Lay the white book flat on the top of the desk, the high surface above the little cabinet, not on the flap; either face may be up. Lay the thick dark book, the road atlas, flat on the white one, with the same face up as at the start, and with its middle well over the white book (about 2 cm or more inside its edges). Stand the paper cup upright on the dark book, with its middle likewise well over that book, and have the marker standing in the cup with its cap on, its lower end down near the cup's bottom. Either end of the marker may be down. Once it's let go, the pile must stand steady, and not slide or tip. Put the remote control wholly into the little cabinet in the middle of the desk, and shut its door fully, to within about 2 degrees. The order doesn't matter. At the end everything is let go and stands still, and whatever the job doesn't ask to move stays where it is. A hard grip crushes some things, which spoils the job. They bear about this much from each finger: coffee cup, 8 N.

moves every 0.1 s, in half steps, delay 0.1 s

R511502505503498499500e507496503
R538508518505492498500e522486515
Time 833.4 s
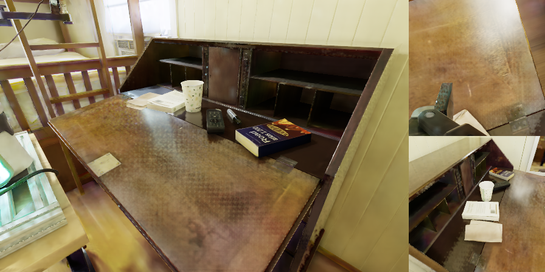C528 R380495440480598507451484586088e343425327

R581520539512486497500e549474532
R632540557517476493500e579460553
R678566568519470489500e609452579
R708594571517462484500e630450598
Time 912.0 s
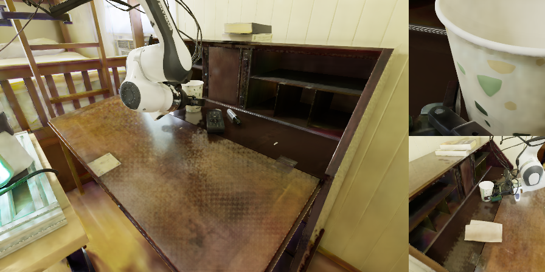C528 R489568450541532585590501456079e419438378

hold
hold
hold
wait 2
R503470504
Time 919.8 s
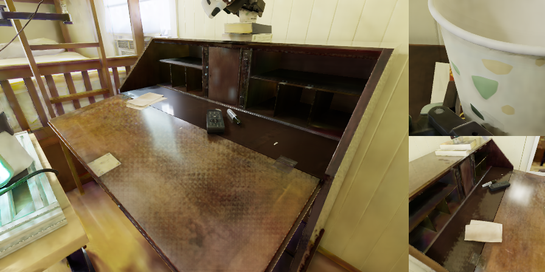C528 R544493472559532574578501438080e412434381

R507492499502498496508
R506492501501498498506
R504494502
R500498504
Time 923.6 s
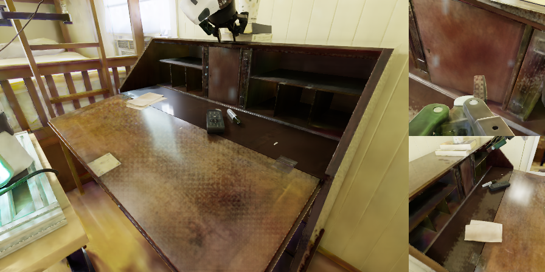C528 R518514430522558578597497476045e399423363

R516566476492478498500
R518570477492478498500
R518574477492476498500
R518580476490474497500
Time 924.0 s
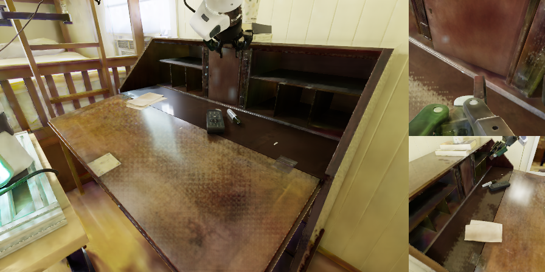C528 R519526426513563576599497485045e407427365

R517564479492478498500
R518568477492478498500
R518570477492476498500
R518574476492474498500
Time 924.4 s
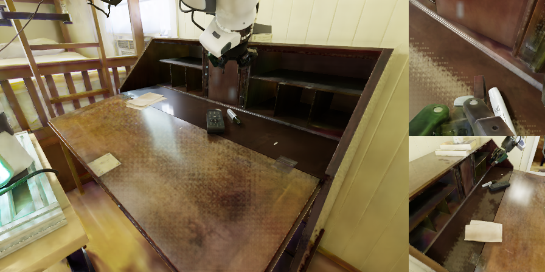C528 R521539422504569572600498496045e416433367

R517564479494478499500
R518558482496480500500
R516548485496482498500
R515540487499482497500
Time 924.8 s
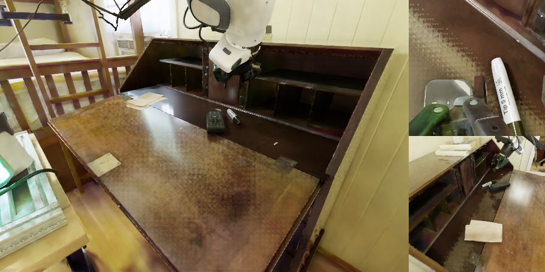C528 R523549418498573568600500503045e422438368

R512532488499484497500
R509524491501486498500
R508518493501486498500
R507514495504488497500
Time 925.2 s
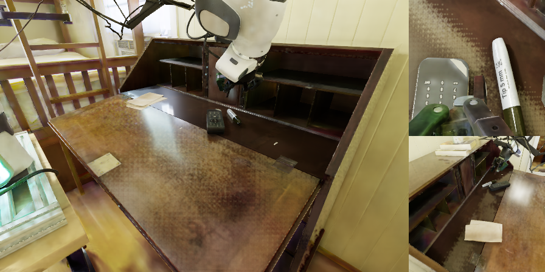C528 R524554417494575566600501507045e426441369

R507510495504488497500
R505510494504490497500
R505510494504490497500
R504506495504490497500
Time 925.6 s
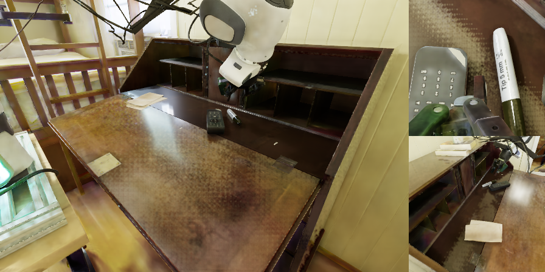C528 R525557416492576565600502510045e428443369

R503500499504492497500
R502496501505492498500
R500492500506494496500
R500490500506494496500
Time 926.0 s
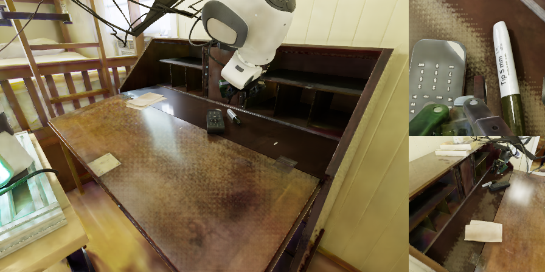C528 R525558416491576564599502511045e429444370

R500490500506494496500
R500490500505496498500
R499492502
R500496504
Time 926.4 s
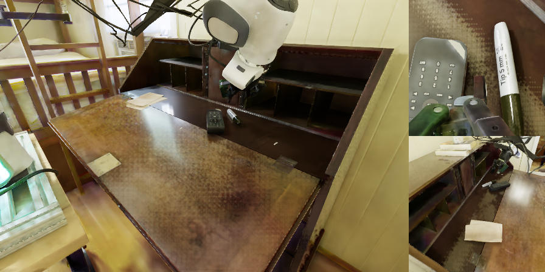C528 R525557415491575565599501513045e429444369

R499498506
R498498508
R499498506
hold
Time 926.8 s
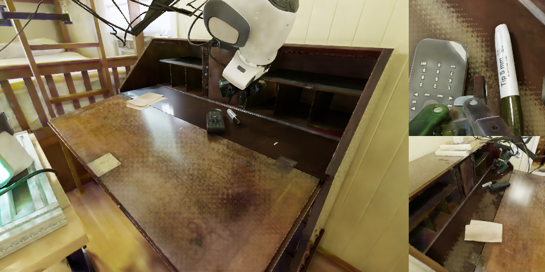C528 R525557415490575566599500514045e429444369

hold
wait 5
R504526515500496500500
R506550525500492500500
R509568531501490498500
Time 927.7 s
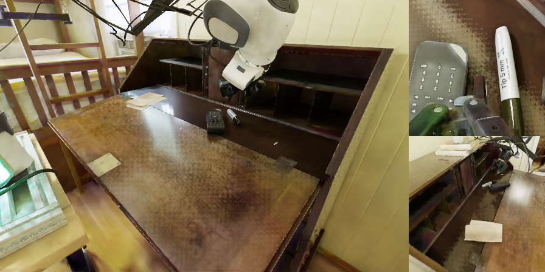C528 R524558417490574566599501515045e430446369

R513576528501490498500
R515572520499492497500
R518562513
R518548509
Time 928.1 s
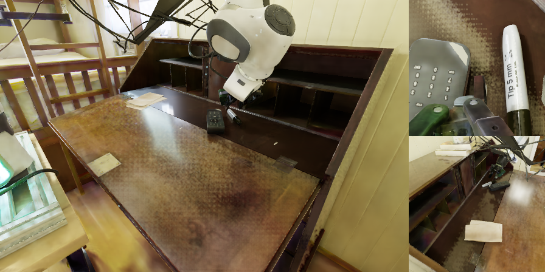C528 R524567420486574566598501519045e433451371

R517538506
R513532504
R513530502
R511530501
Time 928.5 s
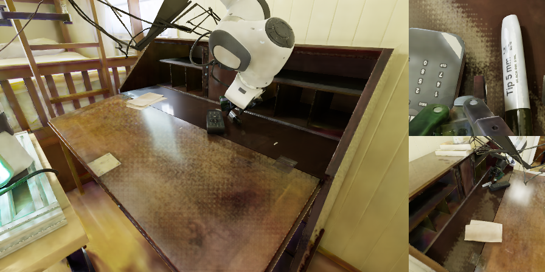C528 R525571421486574566598501519045e435454372

R511530501
R511528501
R511522501
R511518501
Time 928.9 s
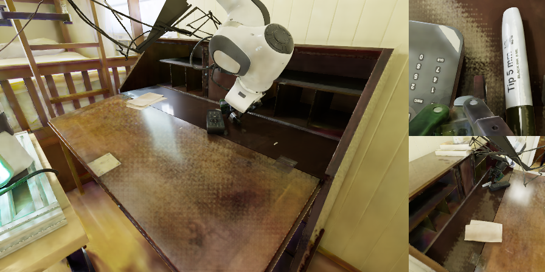C528 R525574421486574566598501519045e436455372

R511514501
R509512500
R509510500
R509510500
R506510501
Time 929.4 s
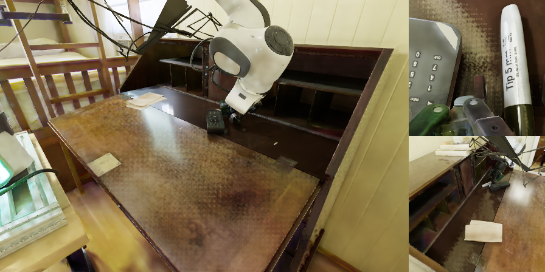C528 R525575421487574566598500519045e437456372

R504508500
R502504501
hold
hold
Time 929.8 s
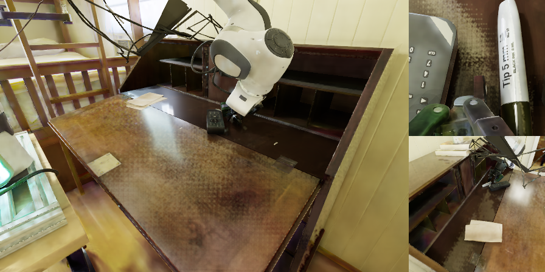C528 R526576421487575565598500520045e437457372

hold
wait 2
R498500499499500502460
R498500499499500502460
R498500499499500502460
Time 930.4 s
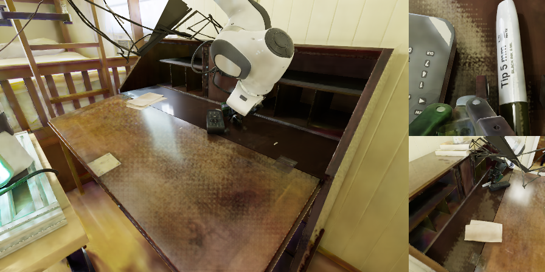C528 R526576421487574565598500520032e437457372

R498500499499500502468
R498500499499500502477
R498500499499500502481
R498500499499500502481
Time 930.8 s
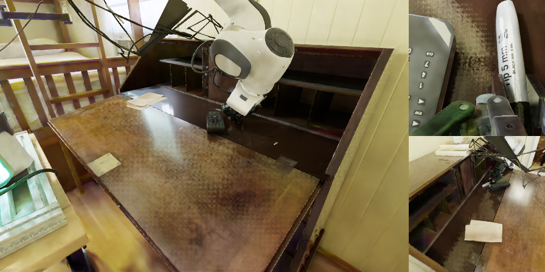C528 R526576421487574566598500519019e437457372

R498500499499500502481
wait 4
R499466493
R501430485
R502396477
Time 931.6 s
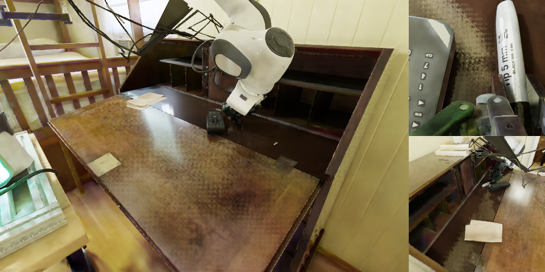C528 R527572421487574566598500519019e436455371

R499372469
R493396472
R487432481
R482470487
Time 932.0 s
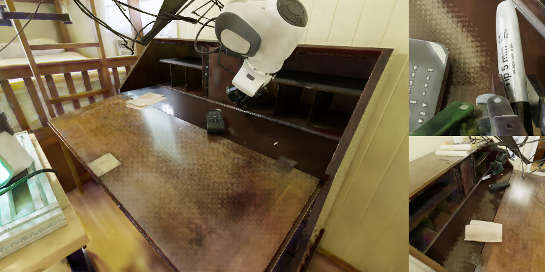C528 R530559419488574566598499519019e434451370

R477494489
R477502489
R482498491
R489490495
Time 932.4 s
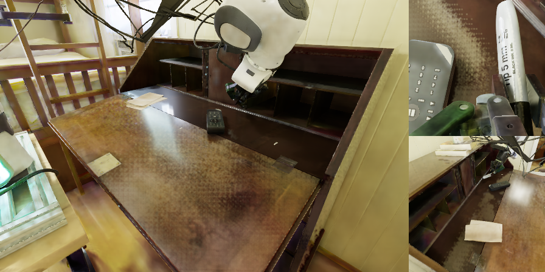C528 R528560418486574565598501519019e433449370

R495486497
R498488499
R498494499
hold
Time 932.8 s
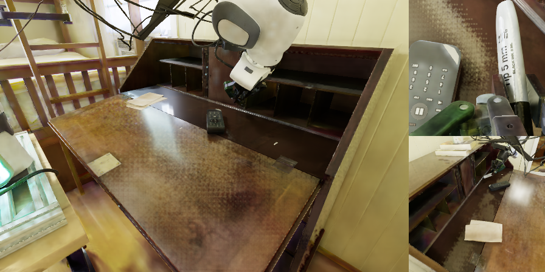C528 R527557417487574565598500520019e432448370

R500506500
R502506501
R504506502
R505504503
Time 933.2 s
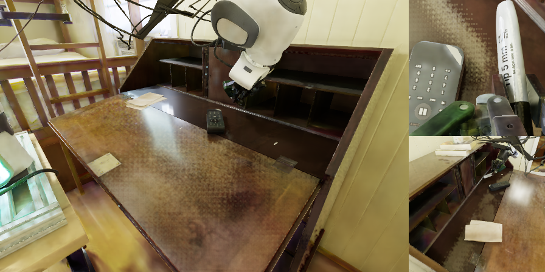C528 R526558417486575565598501520019e431448370

R506504501
R506504501
R506504501
R506504501
R506504501
R506504501
R506504501
R506504501
R506504501
R506502501
R505502503
R504500502
hold
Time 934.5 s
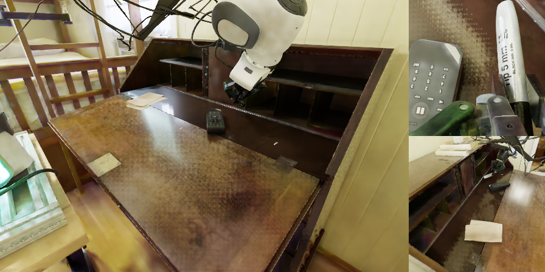C528 R527558417486575565598501520019e432448370

hold
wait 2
R496470503500490487490
R496440505500480473490
R492410507499472464490
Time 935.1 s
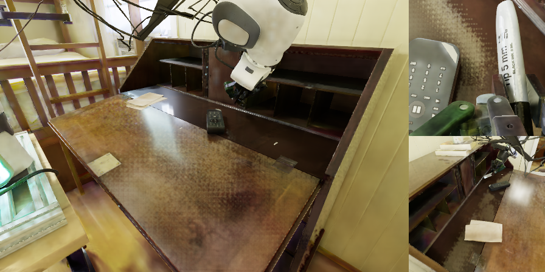C528 R528557418488575565597495523019e431447370

R484388506498468459490
R475380501496466458490
R466384497497466456490
R461390494496466458490
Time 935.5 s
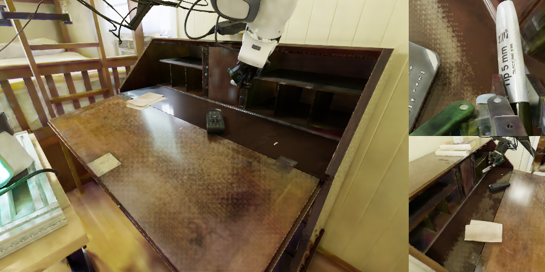C528 R530541420494577563589475539019e425441370

R459394494496466458490
R459398494496466458490
R459398494495464455490
R459398494495464455490
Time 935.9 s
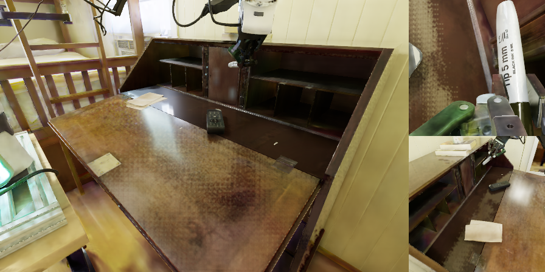C528 R529525421501579562573457553019e416433368

R460398496494464457490
R459398498494466457490
R461400499494466457490
R462402504494464457490
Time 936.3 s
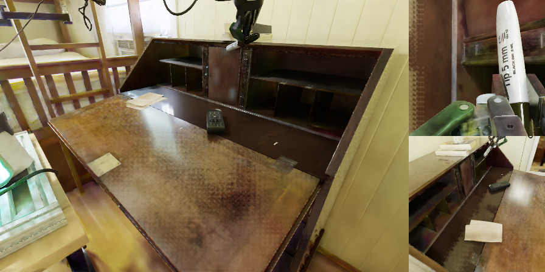C528 R528510422508579561551444565019e408427365

R464404510492464456490
R468404516491464458490
R469404523489464459490
R472404531486462460490
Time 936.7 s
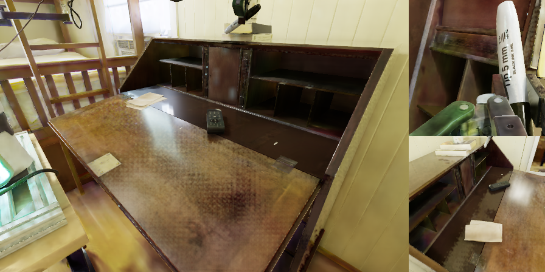C528 R527495425514578561526438574019e401424364

R477402538484462459490
R485400546481462460490
R489400550481462460490
R493402556479462461490
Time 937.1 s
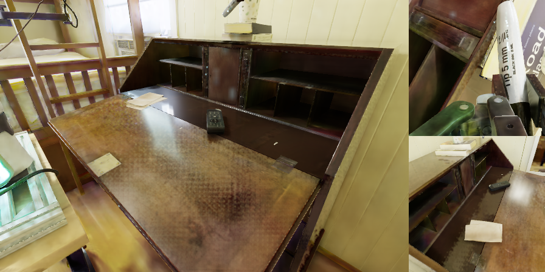C528 R525480432519579558500441581019e397422363

R497402561479462461490
R499402562476462462490
R501402563476462462490
R503404563475462464490
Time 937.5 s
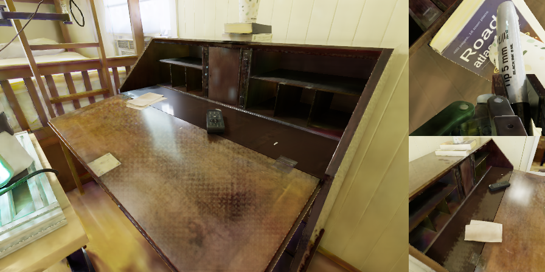C528 R525465441526580554474452584019e396422365

R506406565475462464490
R519420567474462466490
R531432570474462466490
R547456573474462466490
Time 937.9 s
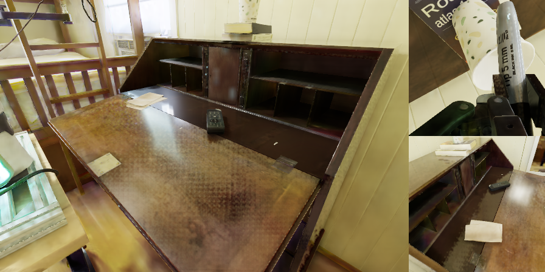C528 R526451451532580551451468581019e399424369

R561474576474462466490
R553490556479472474490
R560500555481474475490
R565502558481472475490
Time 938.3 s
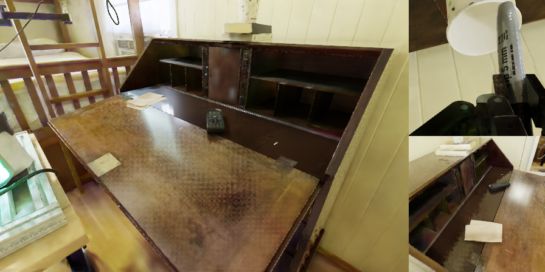C528 R533448461536580548436484575019e406429375

R560500551483474476490
R552520545485478480490
R545540535486482482490
R529564518490488489490
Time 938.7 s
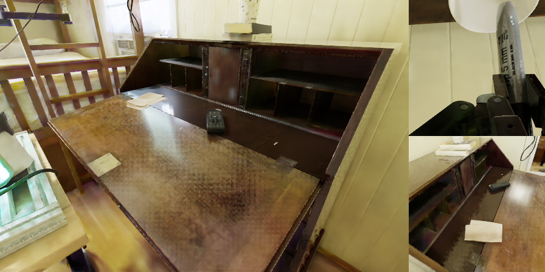C528 R539451468539579547427496568019e413435381

R519576507495492491490
R509560500496496494490
R497562492
R489558490
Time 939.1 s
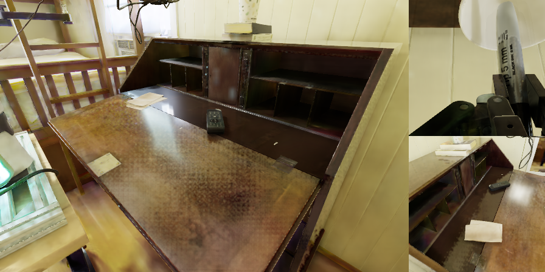C528 R544463470541579546425500566019e415437382

R483558490
R479540488
R475532488
R473524487
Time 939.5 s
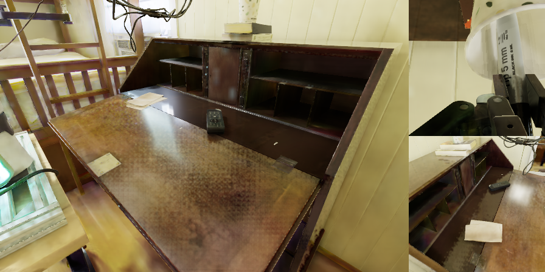C528 R545470470541579545425501567019e414437382

R473522487
R474522490
R476520491
R475516492
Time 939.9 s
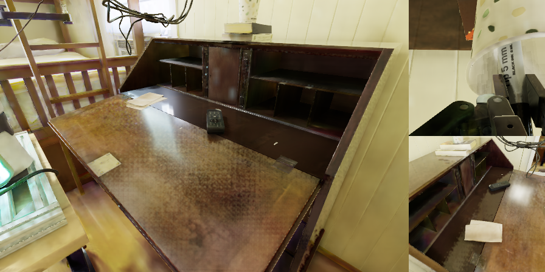C528 R544474470542579545425501567019e414436382

R475514492
R475514492
R475510492
R477504493
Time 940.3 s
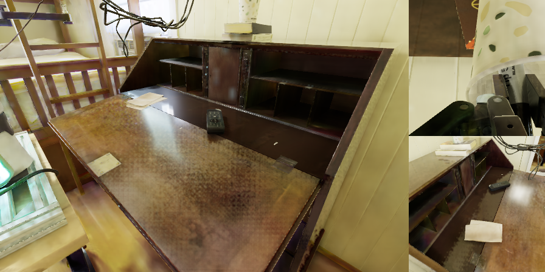C528 R544477469542579545425502567019e413436382

R477498493
R478494496504496502514
R478494496504496502511
R478494496504496502511
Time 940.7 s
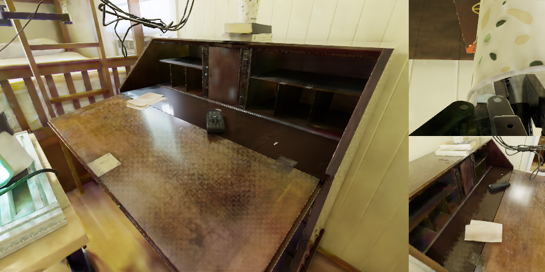C528 R543477469541579545425501566028e412435381

R480496495
R486500493
R492504494
R498504495
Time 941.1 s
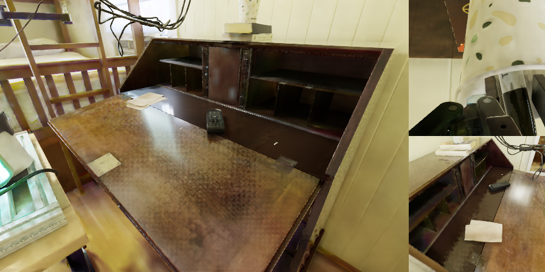C528 R541476469540579546424500565031e411433380

R504504497
R504502500
R505500503
R505500504
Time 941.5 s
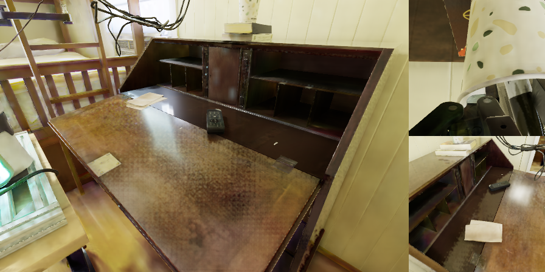C528 R541477468540579546424500565031e411433380

R505500504
R505500503
R505500503
R505500503
R505500503
R505500503
R505500503
R505500503
R505500503
R505500503
R504500502
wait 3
